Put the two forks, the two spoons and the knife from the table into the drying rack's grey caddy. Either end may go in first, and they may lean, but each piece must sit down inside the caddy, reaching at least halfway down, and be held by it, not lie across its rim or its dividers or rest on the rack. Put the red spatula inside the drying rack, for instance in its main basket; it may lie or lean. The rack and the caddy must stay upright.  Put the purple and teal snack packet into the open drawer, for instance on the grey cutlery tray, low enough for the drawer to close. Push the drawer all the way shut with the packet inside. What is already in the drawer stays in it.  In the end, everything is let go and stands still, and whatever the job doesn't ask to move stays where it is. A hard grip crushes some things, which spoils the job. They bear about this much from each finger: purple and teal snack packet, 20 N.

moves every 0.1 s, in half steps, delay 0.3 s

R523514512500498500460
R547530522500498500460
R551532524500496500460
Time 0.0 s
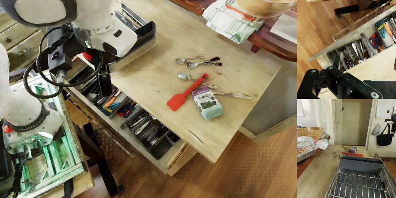C564 R470622321491599490469507595085e362531297

R564540529501496503469
R575540534501494503478
R588542540502494501486
R571530532502494501495
R573532533503494503500
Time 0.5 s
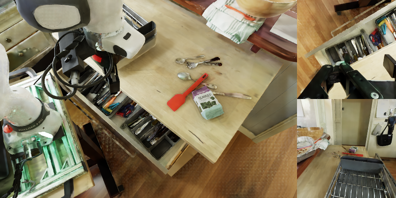C564 R476627323493599490467507594052e369528299

R578534536504492502500
R589538542504490502500
R571530532504490502500
R575534534506488502500
R580536536506486502500
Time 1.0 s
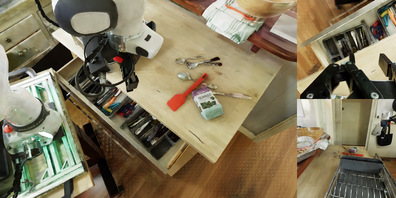C564 R487634329494599490464507593043e384523304

R589540540506484501500
R574530531506488501500
R575534534506486501500
R580536536506484501500
R589540540507482499500
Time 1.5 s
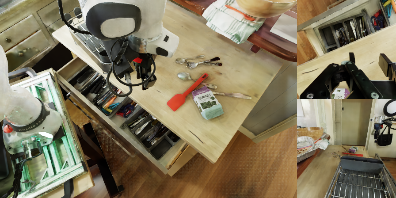C564 R499641335495599491457506590043e398522309

R573532533506486501500
R577536533506486501500
R581538535506484501500
R591542541507482499500
R575534534504486500500
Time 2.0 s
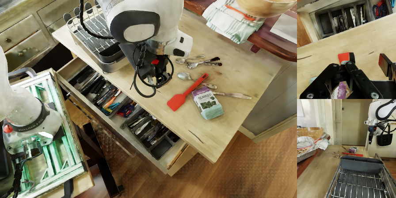C564 R510647340496600493450504586043e412523314

R576540535504486500500
R580544536504486500500
R588548540505486498500
R573538533505488498500
R574544536505488498500
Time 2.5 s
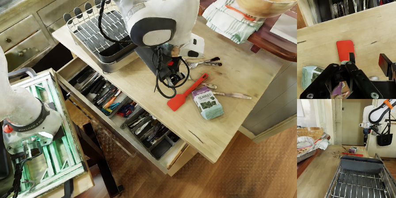C564 R520654346497600495443503582043e424527320

R577548539505486498500
R583554544505486498500
R569544536504488500500
R570552534504490500500
R569554532507490499500
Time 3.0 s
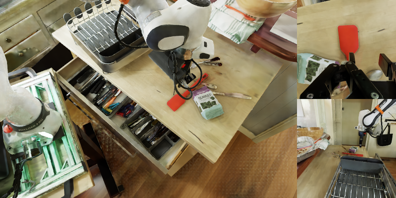C564 R530662350498600496438502578043e434532324

R569554532507490499500
R564550527507490499500
R555546524505492498500
R546540520505494498500
R537532516505496498500
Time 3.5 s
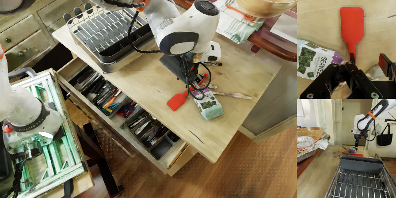C564 R540672355499600497433501574043e445540329

R531526513505496498500
R528520512507496499500
R526518511507496499500
R526516511507496499500
R526516511504496500500
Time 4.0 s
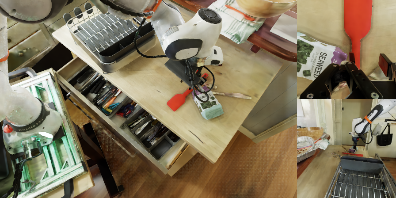C564 R545679357499600497431501572043e451546331

R523514512
R521508511
R518504508
R517500507
R515498506
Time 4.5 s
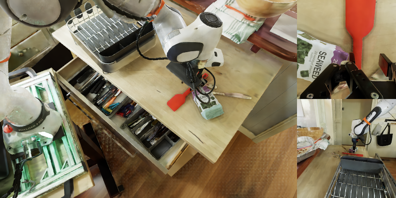C564 R546682358499600498430501572043e454548332

R515498506
R513500505
R509500504
R504502502
hold
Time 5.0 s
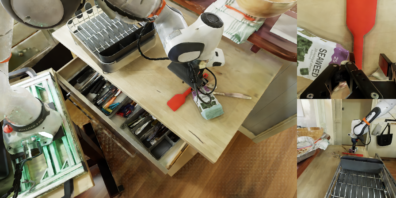C564 R547682359500600499430501571043e454549332

hold
hold
hold
hold
hold
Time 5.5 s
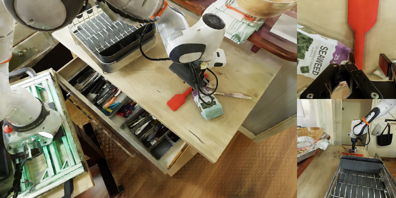C564 R548683359500600500429500571043e455550332

R521500518500502500494
R544500539500502500494
R546502541
R557508550
R563512555
R567512557
R573516564497506501500
R575520564497506501500
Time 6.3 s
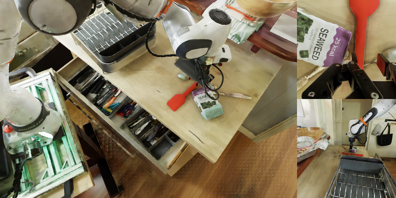C564 R555682365500600501428499570037e458554333

R560520552497506501500
R550534541496506500500
R540544532496506500500
R533544525496506500500
R524544519496506500500
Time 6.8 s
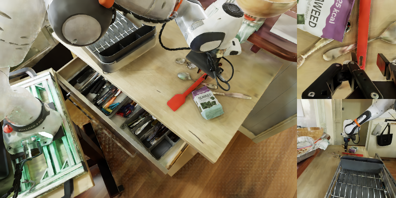C564 R565683374500600502428499570037e464564337

R516540513496506500500
R511532511496506500500
R507522509496506500500
R506518507496506498500
R504516506496506498500
